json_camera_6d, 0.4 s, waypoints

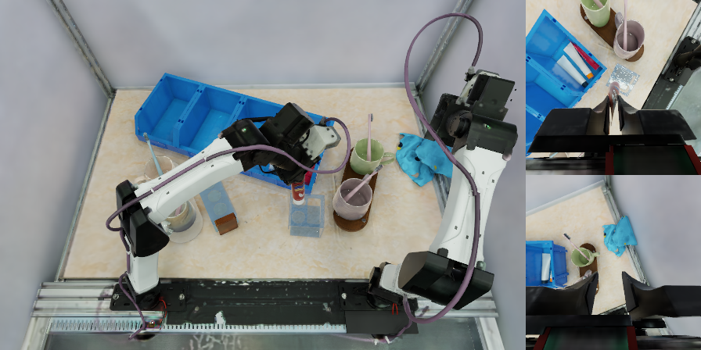R 423 -95 789, 29 -25 92, 92 33 -20, 49. L 90 -2 833, 58 17 79, 40 79 -47, 15. Camera 964, -3 -49 -87
{"right": {"position": [0.423, -0.095, 0.789], "rotation": [0.249, -0.911, -0.330, 0.923, 0.326, -0.203], "gripper": 0.049}, "left": {"position": [0.090, -0.002, 0.833], "rotation": [0.705, -0.592, -0.391, 0.402, 0.787, -0.468], "gripper": 0.015}}

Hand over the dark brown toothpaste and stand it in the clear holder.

{"right": {"position": [0.422, -0.095, 0.789], "rotation": [0.249, -0.911, -0.330, 0.923, 0.326, -0.203], "gripper": 0.048}, "left": {"position": [0.094, -0.002, 0.838], "rotation": [0.706, -0.586, -0.397, 0.395, 0.792, -0.466], "gripper": 0.000}}
